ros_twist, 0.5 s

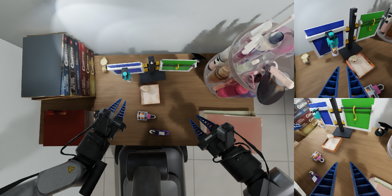R 265 -200 137, 67 50 -54, 47 -86 -22, 28. L 347 86 148, 80 -43 -43, -47 -88 0, 16. Camera 319 -39 700, 7 4 -100, -5 -100 -5

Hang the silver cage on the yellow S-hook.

right_twist: {linear: {x: 0.000, y: 0.000, z: 0.000}, angular: {x: 0.00, y: 0.00, z: 0.00}}
right_gripper: {position: 0.029}
left_twist: {linear: {x: -0.102, y: 0.235, z: 0.003}, angular: {x: 0.05, y: 0.10, z: 0.02}}
left_gripper: {position: 0.016}
